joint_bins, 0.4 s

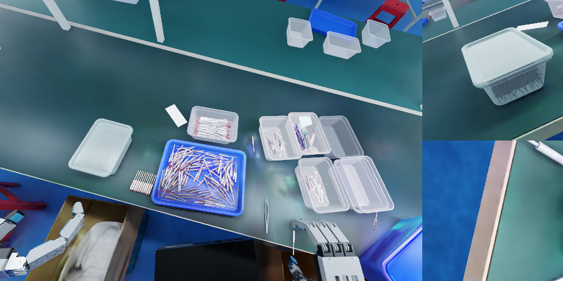R joints 64 -85 38 84 -125 -67 -63, 228 -276 9, 16 4 -99, -78 61 -10, 75, tips -101 -53 143, -122 -145 145, -94 -160 142, -67 -177 139. L joints -94 -52 -122 92 -102 -129 -27, 391 472 107, 94 -1 -35, -1 -100 1, 107, tips -104 45 145, -136 173 142, -106 187 141, -75 199 139. Camera 348 62 631, 41 -12 -90, -9 -99 10

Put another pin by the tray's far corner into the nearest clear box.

128 128 128 128 128 128 128 99 128 124 126 133 135 127 130 132 128 136 141 125 128 128 128 128 128 128 128 191 128 128 128 128 128 128 128 128 128 128 128 128
